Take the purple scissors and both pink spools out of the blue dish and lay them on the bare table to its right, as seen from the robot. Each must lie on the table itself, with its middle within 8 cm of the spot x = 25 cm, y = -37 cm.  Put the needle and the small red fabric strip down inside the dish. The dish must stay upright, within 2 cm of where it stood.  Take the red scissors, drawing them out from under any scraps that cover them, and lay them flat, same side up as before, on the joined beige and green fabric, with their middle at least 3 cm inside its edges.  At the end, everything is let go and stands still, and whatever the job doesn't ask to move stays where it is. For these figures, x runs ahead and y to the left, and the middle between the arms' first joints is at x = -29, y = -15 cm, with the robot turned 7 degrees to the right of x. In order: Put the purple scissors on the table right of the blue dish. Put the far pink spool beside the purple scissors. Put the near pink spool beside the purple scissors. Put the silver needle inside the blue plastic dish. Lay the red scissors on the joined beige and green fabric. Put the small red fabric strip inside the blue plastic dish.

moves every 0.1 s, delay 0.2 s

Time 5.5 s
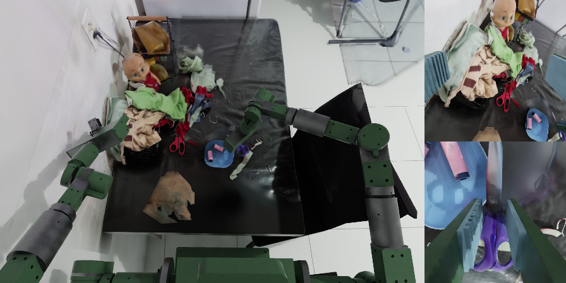C565 R530762372491599510571500570021e607664330 L425692356500561579589463528086e428601230

R559501515498501499490
R559501516e542508496
R547510513499500499490
R537519510
R519526504
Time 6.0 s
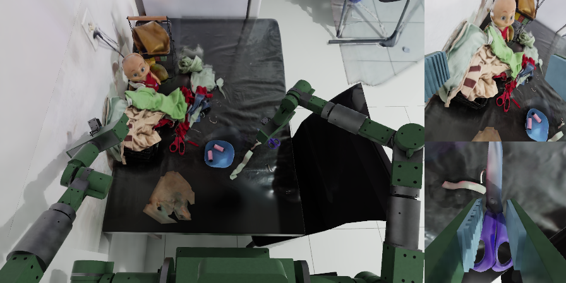C565 R561763380494600507572499570021e628666329 L425692356500561579589463528086e428601230

R505529501
R500522499
R500515499
R500507500
hold
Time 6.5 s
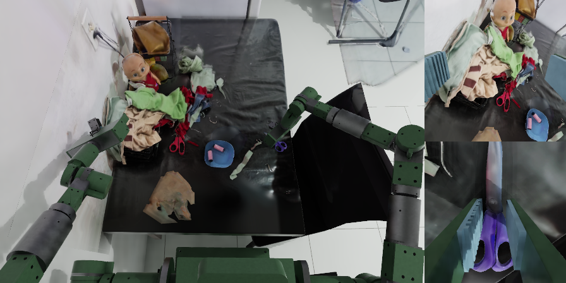C565 R568775382495600506571500570021e634672330 L425692356500561579589463528086e428601230

hold
hold
R500500500499501500518
R500500500499501499518
R500500500500500500511
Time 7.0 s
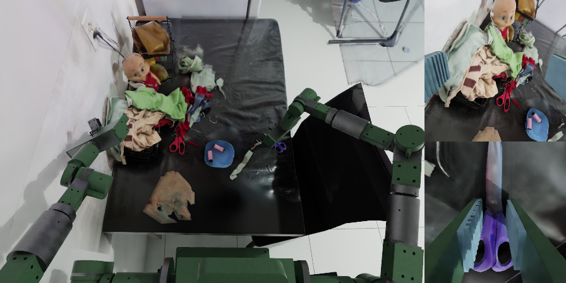C565 R568776382495600506572500570024e633673330 L425692356500561579589463528086e428601230

hold
hold
hold
R500483500
R500465500
R489466499501490499500
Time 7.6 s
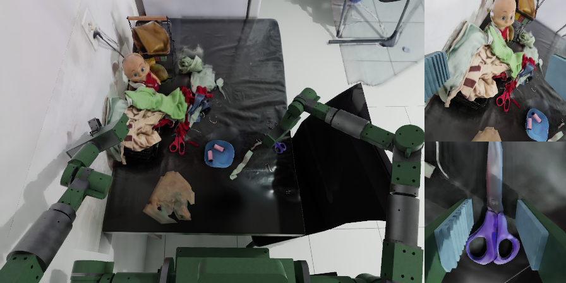C565 R568775381495600505572500570039e633673330 L425692356500561579589463528086e428601230

R479475497501480499500
R471487494500475499506
R467496494500472499506
R466499493500470499505
R466499493500470499500
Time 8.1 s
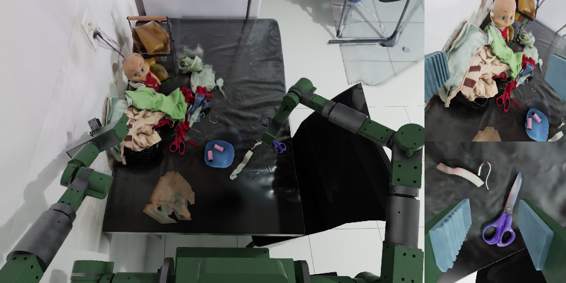C565 R558762380495600505547498588044e627668330 L425692356500561579589463528086e428601230

R466499493500471499500
R466499493500470498500
R466499493500470498507
R466499493500471499507
R466500493500471499505
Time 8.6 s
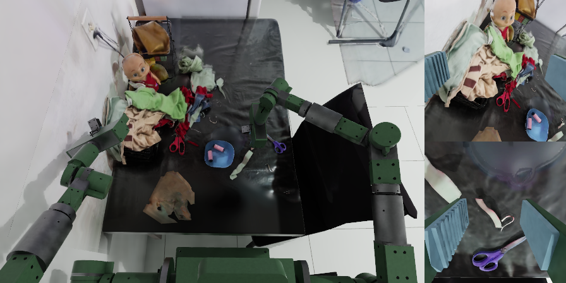C565 R540761376496600502490497599050e612671333 L425692356500561579589463528086e428601230

R466500492500471499500
R466499492500470499505
R465499493500470499500
R466500493500471499505
R467500493500471499500
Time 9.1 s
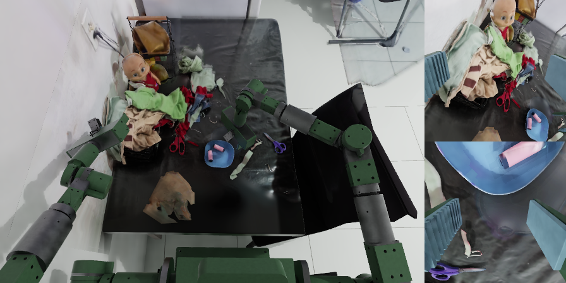C565 R522761373498600501437498578060e596675333 L425692356500561579589463528086e428601230

R474505494500477499500
R480511495501483499500
R489516497500491499500e490517501
R496518498e497518503
R499511499
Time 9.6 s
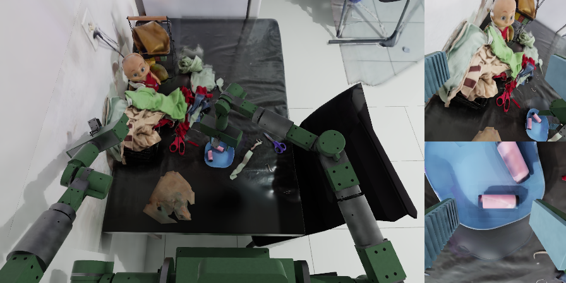C565 R508764370500600501410499544065e581680331 L425692356500561579589463528086e428601230

R500503500
hold
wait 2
R500507500500499500500
R499514501500497500500
R499514501
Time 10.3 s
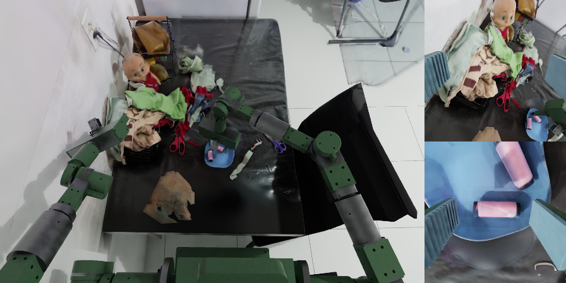C565 R508768370500600500410500543065e580684331 L425692356500561579589463528086e428601230

R500511500
R500506500500500500460
R500502500500500500460
R500500500500500500460
R500500500500500500460
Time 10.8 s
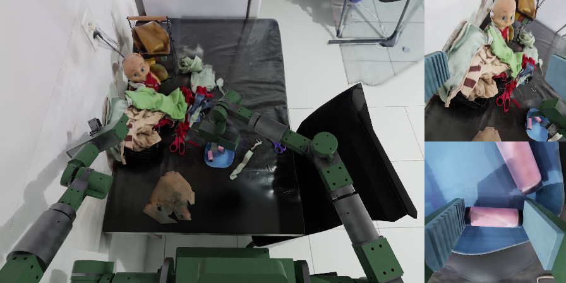C565 R508773370500600500409500542051e580687332 L425692356500561579589463528086e428601230

R500500500500500500460
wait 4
R500488500
R500476500
R512471499
R523470497
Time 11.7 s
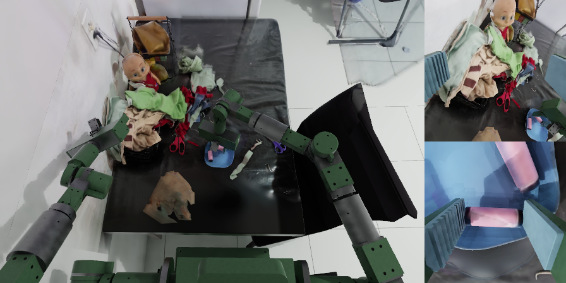C565 R508770370500600500409500541051e582685332 L425692356500561579589463528086e428601230

R542481497
R557493496
R563498496
R561498496
R562498496
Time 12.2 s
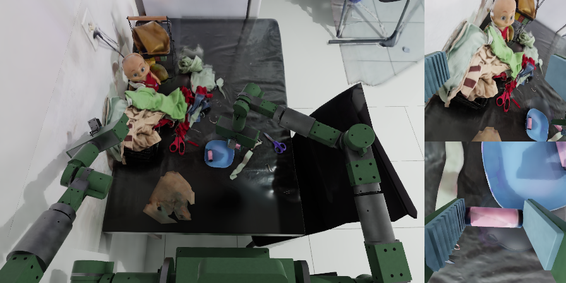C565 R527760368500600500409500541051e601676333 L425692356500561579589463528086e428601230

R561498495e561497492
R550507497e549504493
R537518498500502500490
R519525498
R505529499
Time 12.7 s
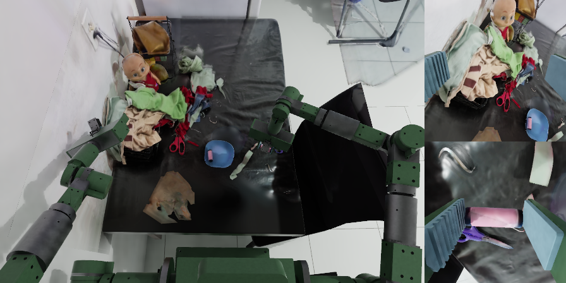C565 R556762365500600501409500542051e630674332 L425692356500561579589463528086e428601230

R501522499
R501515500
R499507500
hold
hold
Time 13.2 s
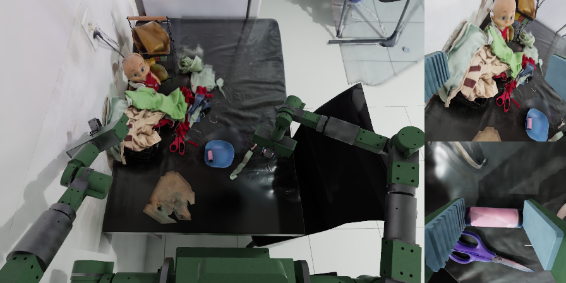C565 R560773365500600500409500542051e633680332 L425692356500561579589463528086e428601230

hold
R500500500500500501514
R500500500500500501512
R500500500500500500507
hold
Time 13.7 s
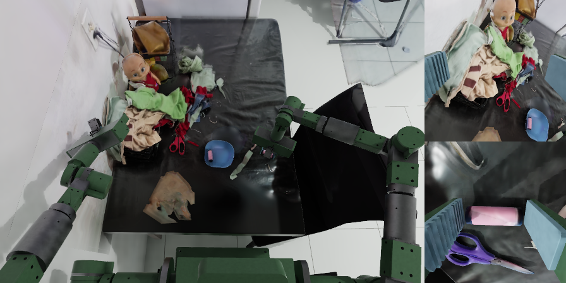C565 R560773365500600500409500542060e633680332 L425692356500561579589463528086e428601230

hold
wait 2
R500481500
R500462500
R478467501501511500500
R456480500501523500500
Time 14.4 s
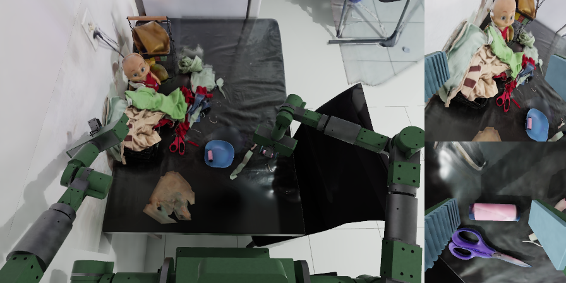C565 R559768365500600500409500542063e631678332 L425692356500561579589463528086e428601230

R443491498500527500500
R439497499500530500500
R437500498500530500500
R437501497500529500500
R437500498500530500500
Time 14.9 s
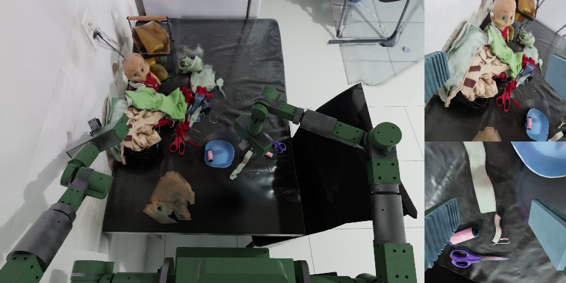C565 R534760365500600501440499580063e610674333 L425692356500561579589463528086e428601230

R437500497500530500500
R448506497500524500500
R459511496500519500500
R478516497499509500500
R493520499
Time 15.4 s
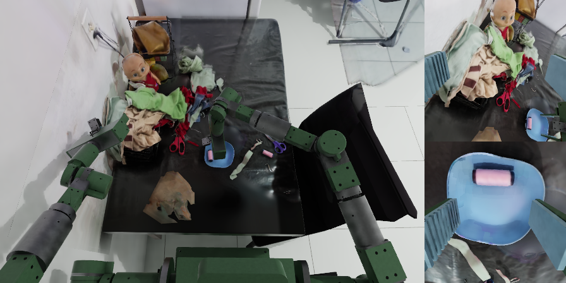C565 R504762364499600501489499599063e580678330 L425692356500561579589463528086e428601230

R499512500
R500503500
Re501505501
hold
hold
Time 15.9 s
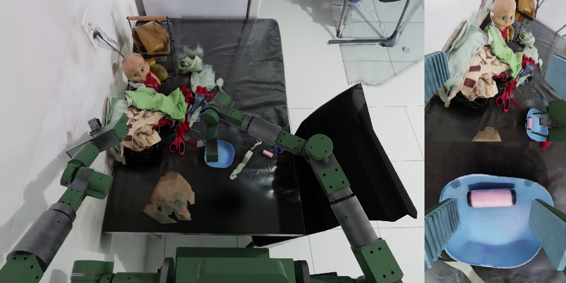C565 R500767364500600500494500600063e575682329 L425692356500561579589463528086e428601230

hold
hold
hold
hold
hold
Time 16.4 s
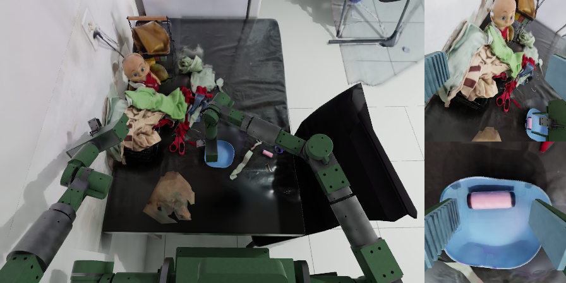C565 R500767364500600500494500600063e575683329 L425692356500561579589463528086e428601230

R501507499500498500500
R502514497500495500500
R501515498500497500500
R500513499
R500507500500500500460
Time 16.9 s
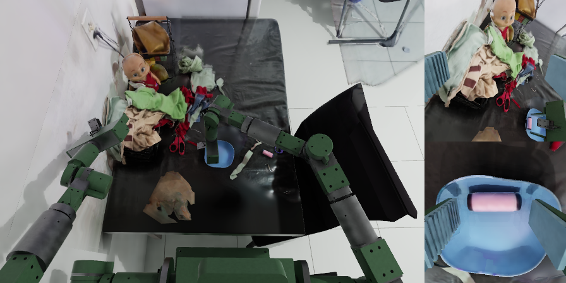C565 R500771363500600500490500599063e576685330 L425692356500561579589463528086e428601230

R500501500500500500460
R500500500500500500460
R500500500500500500460
R500500500500500500460
hold
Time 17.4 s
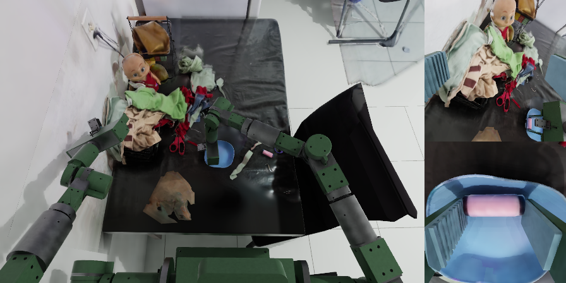C565 R500773363500600500490500599050e576686330 L425692356500561579589463528086e428601230

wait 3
R500486500
R500473500
R515471508500504500490
R529474516500509500490
R545486526501515500490
R555498531500518500490
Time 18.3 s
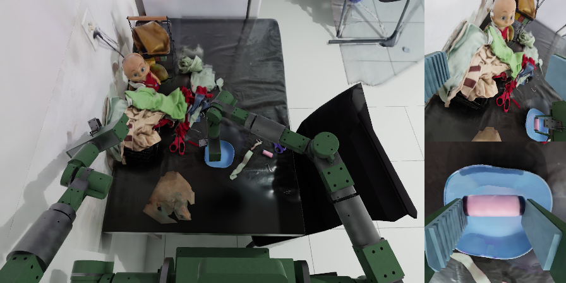C565 R504764365500600500494500600050e580681330 L425692356500561579589463528086e428601230

R559502533500518500490
R558501532500518500490
R555504530500518500490
R552507528500517500490e535509504
R532519517500510500490e522516504
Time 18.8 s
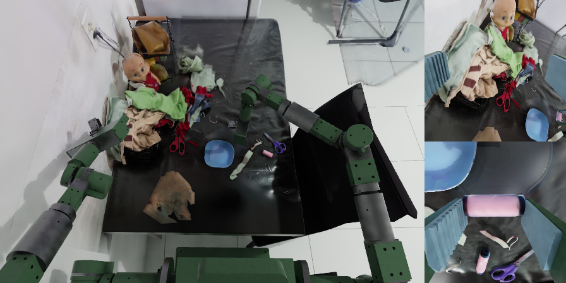C565 R533762381500600501527499596050e600679334 L425692356500561579589463528086e428601230

R513529507500504500490
R503525501
R501517500
R500508499
hold
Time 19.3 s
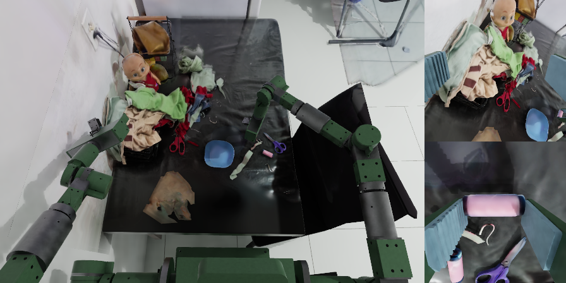C565 R545772387500600501539499592049e609685336 L425692356500561579589463528086e428601230

hold
hold
R500500500500500500514
R500500500500500500513
R500500500500500500509
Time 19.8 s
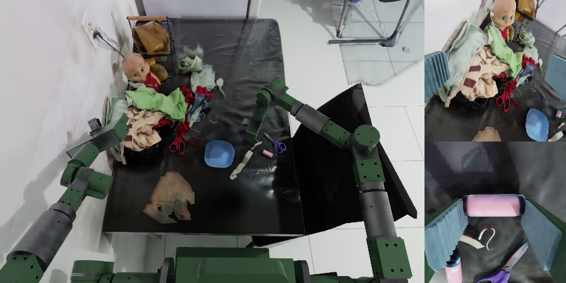C565 R545774387500600501539499592051e609686336 L425692356500561579589463528086e428601230

hold
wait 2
R500483500
R500466500
R511469481500494500494
R522479461500489500494
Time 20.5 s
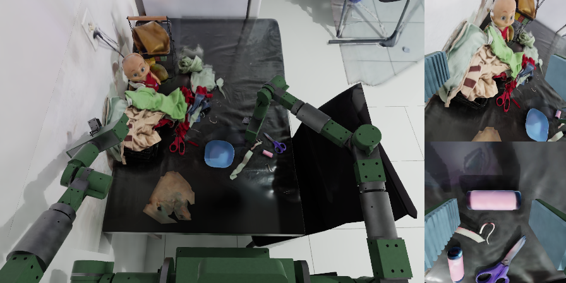C565 R545769387500600501539499592063e611684335 L425692356500561579589463528086e428601230

R528490452500488500492
R530497449500487500493
R531499448500486500491
R531499449500487500493
R530499448500487500491
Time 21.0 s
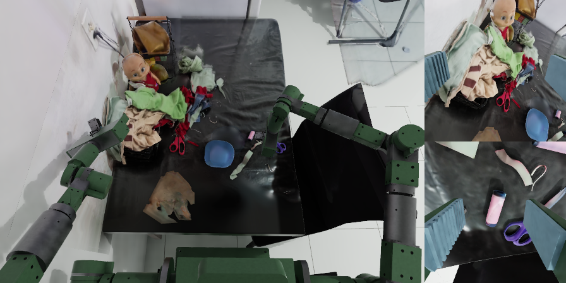C565 R557762364500600500519500598052e631674331 L425692356500561579589463528086e428601230

R530499448500486500493
R529500448500486500491
R529500451500488501493
R523507461500490500494
R517515472500493500500
